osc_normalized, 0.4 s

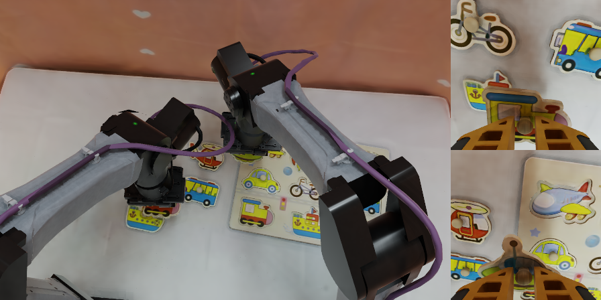R 319 -44 87, 5 2 -100, 3 -100 -2, 11. L 214 109 70, -4 1 -100, 5 -100 -2, 11. Camera 24 -26 813, 37 3 -93, 8 -100 0

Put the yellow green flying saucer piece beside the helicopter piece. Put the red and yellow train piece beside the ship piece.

[-0.010, 0.370, -0.006, -0.005, -0.001, 0.001, 1.00, -0.005, 0.362, -0.003, -0.002, -0.003, -0.005, 1.00]
